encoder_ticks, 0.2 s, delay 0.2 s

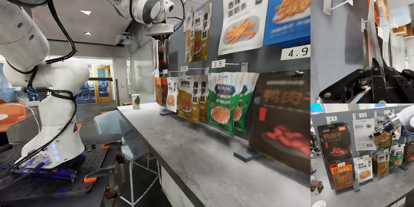R joints 96 -61 -58 -133 -24 150 -29, 484 292 519, 29 84 -47, -95 33 0, 7. Camera 316 -531 291, 13 97 -19, 99 -14 -3
3141,1358,1383,534,1776,3753,1723,7

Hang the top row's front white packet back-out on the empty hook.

3181,1374,1348,572,1774,3755,1712,7
